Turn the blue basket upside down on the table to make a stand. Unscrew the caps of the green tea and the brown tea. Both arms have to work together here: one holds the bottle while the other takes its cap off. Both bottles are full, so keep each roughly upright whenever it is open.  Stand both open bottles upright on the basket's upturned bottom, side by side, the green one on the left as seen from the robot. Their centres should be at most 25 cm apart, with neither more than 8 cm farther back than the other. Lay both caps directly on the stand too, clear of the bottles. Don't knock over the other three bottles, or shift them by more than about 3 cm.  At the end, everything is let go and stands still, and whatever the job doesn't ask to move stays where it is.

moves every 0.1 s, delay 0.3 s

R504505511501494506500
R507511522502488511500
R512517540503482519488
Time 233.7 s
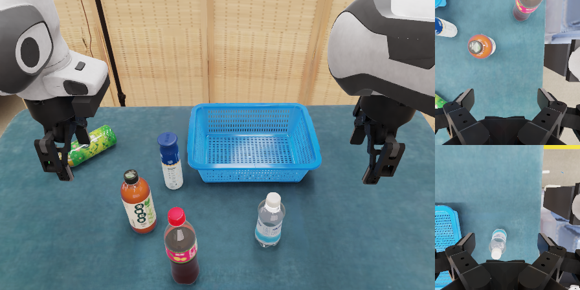C545 R562612350497600501496501400085e558529233 L437615354498600498497498400085e432529238

R511518548504478522488
R508515556507476525483
R506514557510476525492
R502514556512478525485
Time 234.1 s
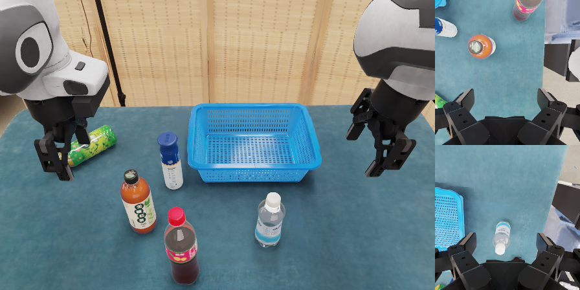C545 R565617361478597502516505401077e563525245 L437615354498600498497498400085e432529238

R502509535507487515492
R503510536509487516494
R500513543515482521492
R506526557518480527492
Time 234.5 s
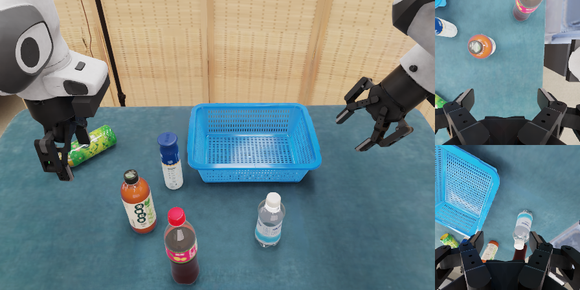C545 R567624382446584502541528413060e567522276 L437615354498600498497498400085e432529238

R509538555519482525487
R505531550521484525492
R511531544524487525491
R513538540524488526500
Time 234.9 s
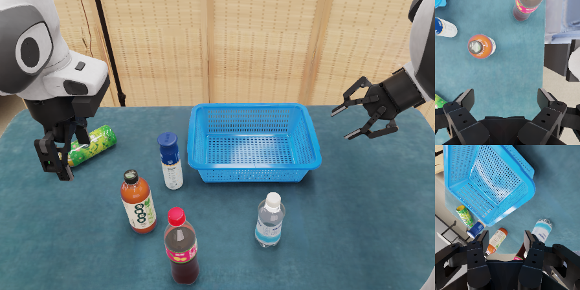C545 R568633400423564501547558434048e566533307 L437615354498600498497498400085e432529238

R512544537524491525500
R513544536525492524500
R514539531521495520500
R514537526517496517500
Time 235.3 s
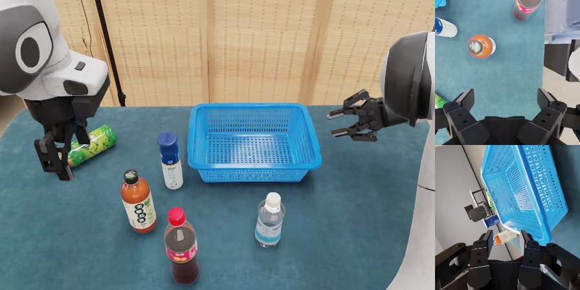C545 R571648416405531502528590468038e578560333 L437615354498600498497498400085e432529238

R510526519511498510500
R506517514506498506500
R502506507502499502500
R501500502
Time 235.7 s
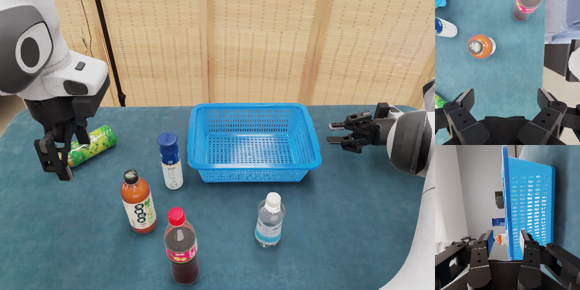C545 R576664427400503501503600496038e594595340 L437615354498600498497498400085e432529238

hold
hold
hold
hold
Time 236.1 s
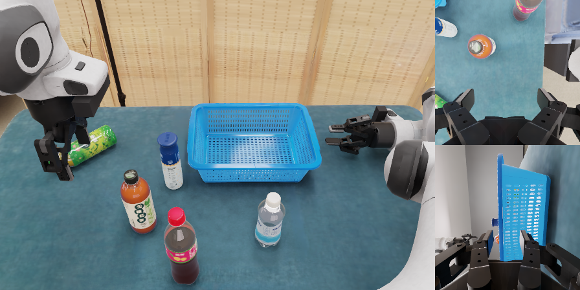C545 R578667430400499500499600500038e597608339 L437615354498600498497498400085e432529238

hold
hold
hold
R491500500
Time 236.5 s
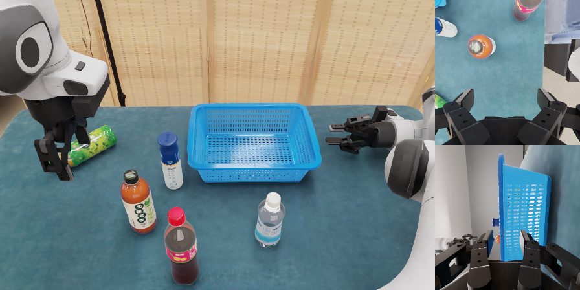C545 R578667430400499500499600499038e597607339 L437615354498600498497498400085e432529238

R483500500
R475500500500500499489
R474501500500501499489
R479500500500501500492
R483501500
R490501500
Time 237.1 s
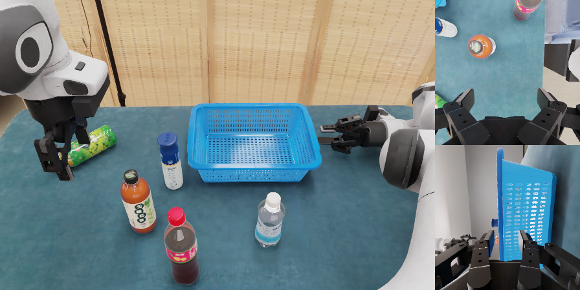C545 R570667430400500500500600500031e594603341 L437615354498600498497498400085e432529238

R494500500
R498500501500501500473
R499500501500501500473
R500501501500501500476
